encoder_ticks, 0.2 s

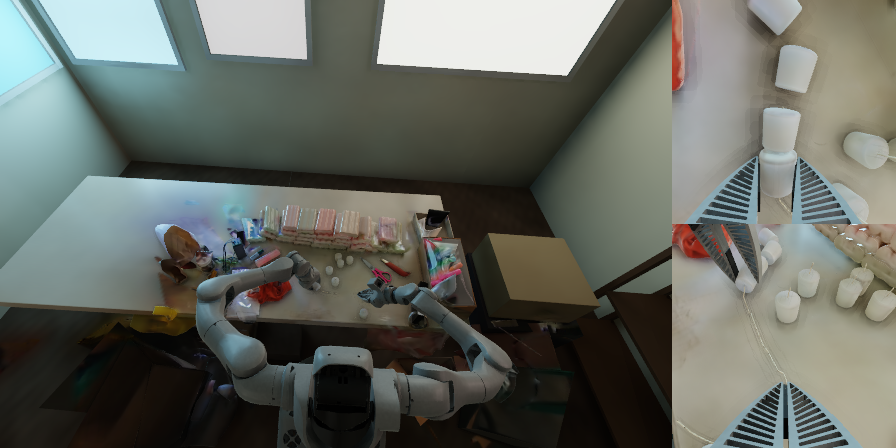R joints -27 -66 -44 -119 44 -43 22, 482 -94 48, 32 55 -77, 87 -49 1, 0. L joints -22 53 98 -106 -167 -14 56, 528 132 31, 20 -18 -96, 73 -63 27, 35. Camera -114 29 1327, 63 1 -78, 6 -100 3
1739,1299,1549,692,2545,1554,2302,0,1796,2648,3159,848,142,1889,2686,35

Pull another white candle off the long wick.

1743,1280,1548,713,2533,1584,2343,0,1796,2648,3159,848,143,1889,2686,29
